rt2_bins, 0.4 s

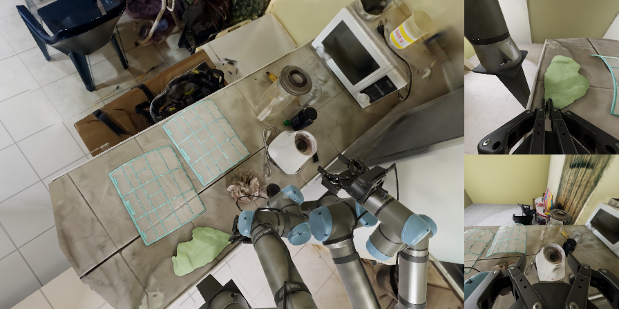R 261 -224 315, 80 -17 -58, -13 -99 11, 88. L 200 140 36, -10 74 -67, 99 13 0, 9. Camera 437 327 1018, 4 -37 -93, -57 -77 28

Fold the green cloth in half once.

0 128 128 128 128 128 128 0 128 133 146 128 128 128 255
